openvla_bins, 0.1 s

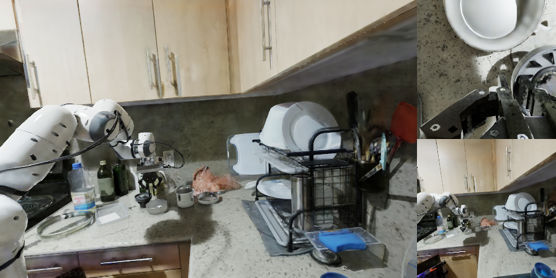R -321 308 1149, 7 99 10, -97 9 -24, 20. Camera 481, -7 -99 -11

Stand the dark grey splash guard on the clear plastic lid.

128 128 128 128 129 129 1
